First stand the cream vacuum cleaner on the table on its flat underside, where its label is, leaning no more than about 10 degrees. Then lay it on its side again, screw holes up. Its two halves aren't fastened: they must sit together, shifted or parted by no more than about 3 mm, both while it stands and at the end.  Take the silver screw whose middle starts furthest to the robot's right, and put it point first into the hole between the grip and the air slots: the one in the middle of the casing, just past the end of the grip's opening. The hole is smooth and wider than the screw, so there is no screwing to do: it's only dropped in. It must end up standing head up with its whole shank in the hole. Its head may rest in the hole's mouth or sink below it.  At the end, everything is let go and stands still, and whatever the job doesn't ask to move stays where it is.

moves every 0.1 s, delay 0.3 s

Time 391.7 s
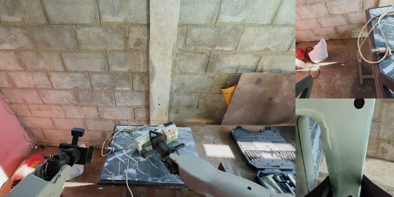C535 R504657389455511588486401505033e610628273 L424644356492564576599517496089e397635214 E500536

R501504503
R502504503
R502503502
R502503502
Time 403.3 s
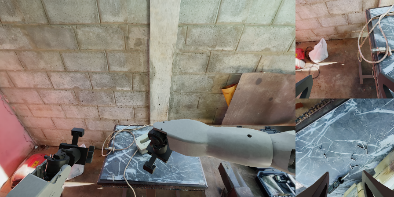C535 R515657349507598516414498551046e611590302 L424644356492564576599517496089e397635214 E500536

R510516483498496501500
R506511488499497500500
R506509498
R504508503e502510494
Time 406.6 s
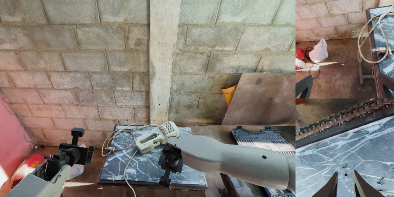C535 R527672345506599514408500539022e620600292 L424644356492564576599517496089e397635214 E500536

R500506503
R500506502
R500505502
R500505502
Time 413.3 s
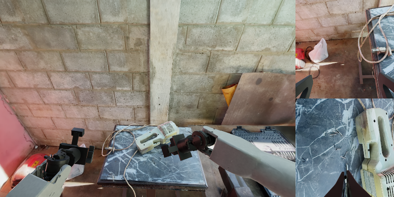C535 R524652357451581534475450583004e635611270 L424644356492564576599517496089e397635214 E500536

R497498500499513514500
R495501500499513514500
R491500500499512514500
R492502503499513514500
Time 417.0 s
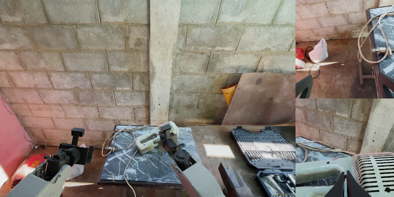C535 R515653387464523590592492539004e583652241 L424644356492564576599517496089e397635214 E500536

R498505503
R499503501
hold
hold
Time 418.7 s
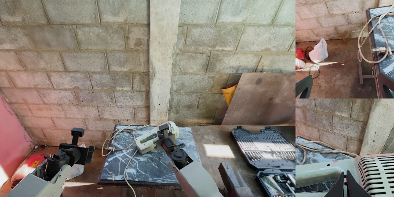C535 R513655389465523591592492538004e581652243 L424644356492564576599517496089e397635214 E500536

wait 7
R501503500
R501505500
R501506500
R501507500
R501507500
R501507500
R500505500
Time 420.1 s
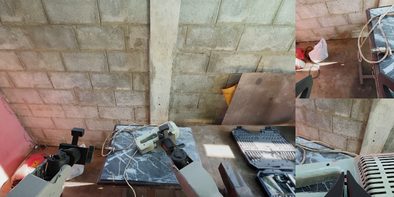C535 R514655389465523591592492538004e581652243 L424644356492564576599517496089e397635214 E500536

R500504500
R500503499
R500502499
hold
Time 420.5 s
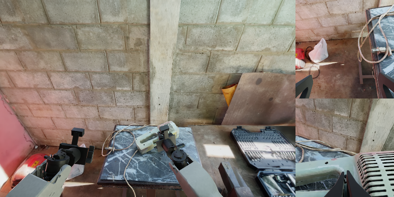C535 R514656390465523591592492537004e581652243 L424644356492564576599517496089e397635214 E500536

R499502499
R500502500
hold
R500501500499499500514
R500502500499499500513
R500501500500500500508
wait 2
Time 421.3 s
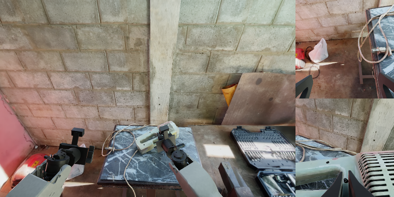C535 R513657389464523591592492538012e581652243 L424644356492564576599517496089e397635214 E500536

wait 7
R502489497
R503478493
R507469481
R513471473
R518477464
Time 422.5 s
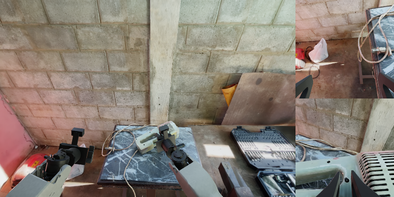C535 R513655388464524590592492539016e581652242 L424644356492564576599517496089e397635214 E500536

R517480461
R511490475
R505498491
R502503500
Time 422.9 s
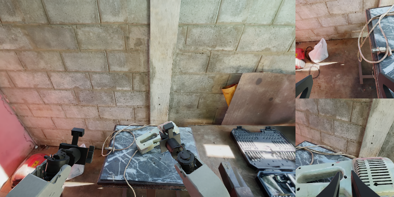C535 R517642378464523591592492538016e586653235 L424644356492564576599517496089e397635214 E500536

hold
hold
hold
hold
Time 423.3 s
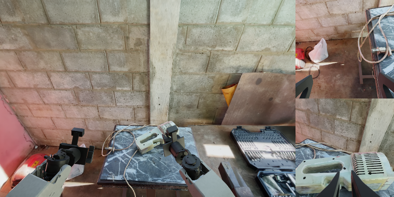C535 R519641373464523590592492538016e589653231 L424644356492564576599517496089e397635214 E500536

hold
hold
hold
hold
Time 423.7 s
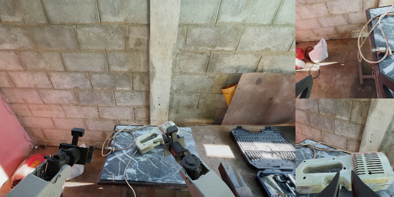C535 R519641373464524590592492538016e589653231 L424644356492564576599517496089e397635214 E500536

hold
hold
hold
hold
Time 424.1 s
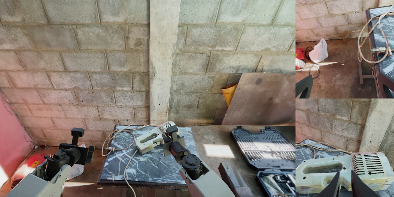C535 R519641373464524590592492538016e589653231 L424644356492564576599517496089e397635214 E500536

hold
hold
hold
hold
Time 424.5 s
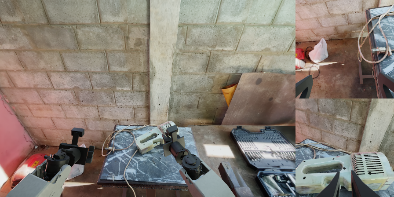C535 R519641373464524590592492538016e589653231 L424644356492564576599517496089e397635214 E500536

done
